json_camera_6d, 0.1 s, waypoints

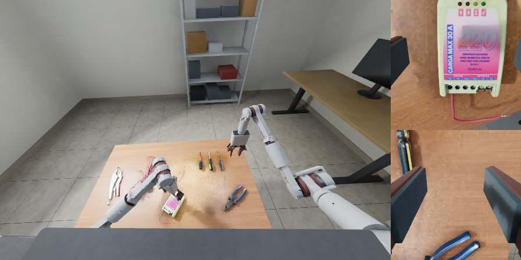R 244 148 819, 4 71 70, 100 -5 -1, 45. L -121 345 703, 3 71 70, 87 32 -37, 76. Base. Camera 816, -3 -71 -70
{"right": {"position": [0.244, 0.148, 0.819], "rotation": [-0.028, -0.702, 0.711, 0.999, -0.048, -0.009], "gripper": 0.045}, "left": {"position": [-0.121, 0.345, 0.703], "rotation": [0.485, -0.624, 0.613, 0.874, 0.321, -0.365], "gripper": 0.076}, "base": [0.000, 0.000, 0.000]}

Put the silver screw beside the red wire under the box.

{"right": {"position": [0.244, 0.148, 0.818], "rotation": [-0.038, -0.699, 0.714, 0.999, -0.055, 0.000], "gripper": 0.046}, "left": {"position": [-0.120, 0.335, 0.703], "rotation": [0.480, -0.634, 0.607, 0.877, 0.316, -0.362], "gripper": 0.078}, "base": [0.000, 0.000, -0.001]}
